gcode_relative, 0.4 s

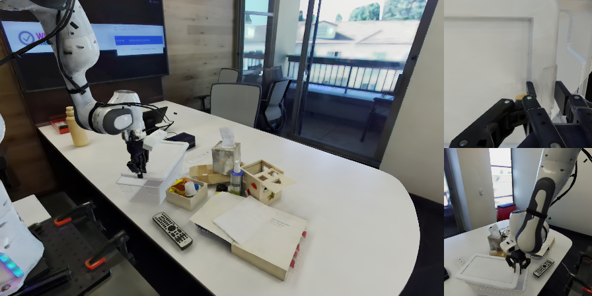R 458 184 139, 4 2 -100, -88 -48 -4, 28. Camera 40 -595 650, 69 57 -43, 64 -77 0

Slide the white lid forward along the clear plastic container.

G91 G1 X29.8 Y16.8 Z-0.3 A0.0 B0.0 C0.0 S0.0
